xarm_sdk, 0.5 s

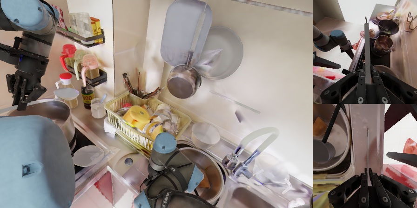R 333 -144 46, 0 0 -100, -73 68 0, 10. L 426 328 395, -50 28 -82, 43 90 4, 17. Camera 16 -24 772, 76 -16 -62, -9 -98 15
right.set_servo_cartesian([333.1, -143.5, 46.1, -179.9, 0.1, -132.9])
right.set_gripper_position(97)
left.set_servo_cartesian([425.6, 328.3, 394.7, 177.0, -35.1, 156.2])
left.set_gripper_position(168)

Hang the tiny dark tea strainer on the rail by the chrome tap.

right.set_servo_cartesian([318.7, -177.5, 165.5, -165.5, -1.1, -113.7])
right.set_gripper_position(1)
left.set_servo_cartesian([486.1, 251.8, 438.1, 162.0, -28.1, 118.4])
left.set_gripper_position(5)
